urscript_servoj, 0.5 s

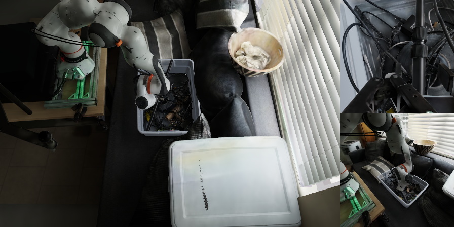R joints -27 56 0 -119 74 141 9, 423 -104 -173, 20 59 -78, 95 -31 0, 55. Camera 472 -909 1149, 2 45 -89, 100 -6 0
servoj([-0.4744, 0.9694, -0.0014, -2.0709, 1.2871, 2.4555, 0.1577])
rq_move(94)

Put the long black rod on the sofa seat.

servoj([-0.4826, 0.9820, 0.0098, -2.0566, 1.3109, 2.4657, 0.1699])
